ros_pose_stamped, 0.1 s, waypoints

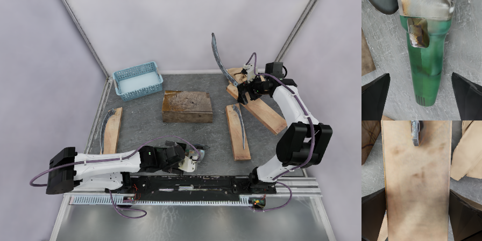R 414 -291 179, 58 34 -74, 55 -83 4, 81. L 134 73 87, 40 -40 -83, -87 12 -48, 86. Camera -113 13 855, 49 3 -87, 1 -100 -3
right_pose: {position: {x: 0.4136, y: -0.2912, z: 0.1790}, orientation: {x: -0.891, y: -0.278, z: -0.350, w: 0.084}}
right_gripper: {position: 0.0807}
left_pose: {position: {x: 0.1340, y: 0.0727, z: 0.0871}, orientation: {x: -0.596, y: 0.747, z: -0.293, w: 0.032}}
left_gripper: {position: 0.0861}

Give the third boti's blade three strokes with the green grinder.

right_pose: {position: {x: 0.4077, y: -0.2464, z: 0.1854}, orientation: {x: -0.875, y: -0.345, z: -0.317, w: 0.125}}
right_gripper: {position: 0.0395}
left_pose: {position: {x: 0.1338, y: 0.0729, z: 0.0866}, orientation: {x: -0.601, y: 0.742, z: -0.296, w: 0.032}}
left_gripper: {position: 0.0860}
